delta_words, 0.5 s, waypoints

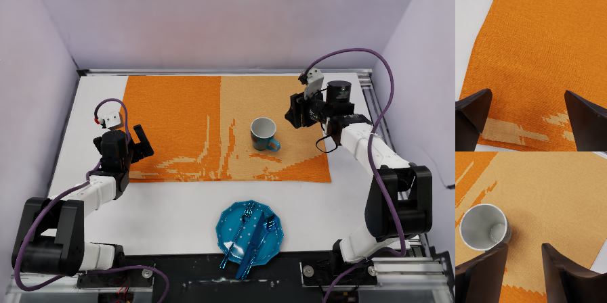R 209 790 607, -49 51 71, 84 6 54, 39. L -287 867 533, -12 47 87, 95 -19 24, 85. Camera 964, 1 86 51, 100 -1 0

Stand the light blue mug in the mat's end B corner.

R left 53 down 10 away 21 tipaway 1 ccw 19 tipright 3 close 1
